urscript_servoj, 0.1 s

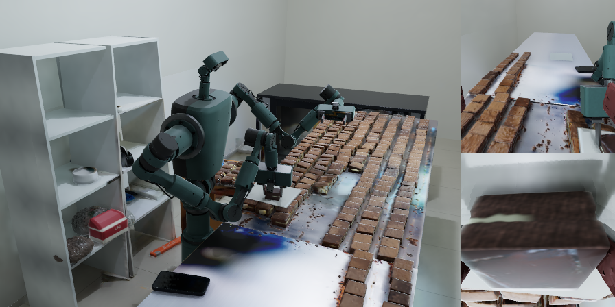R joints 144 -116 41 93 41 -114 -10, 372 15 62, -2 40 -92, -100 -1 2, 57. L joints -145 -99 73 -94 -79 110 41, 568 205 325, 1 -100 -6, -100 -1 0, 76. Base. Camera 698 -1524 800, -29 89 -34, 95 31 0
servoj([2.5180, -2.0172, 0.7123, 1.6158, 0.7185, -1.9950, -0.1667]) # right
rq_move(86) # right
servoj([-2.5257, -1.7275, 1.2746, -1.6423, -1.3749, 1.9156, 0.7071]) # left
rq_move(29) # left
set_base([0.000, 0.000, 0.0000])

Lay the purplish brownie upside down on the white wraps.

rq_move(87) # right
set_base([0.000, 0.000, -0.0002])
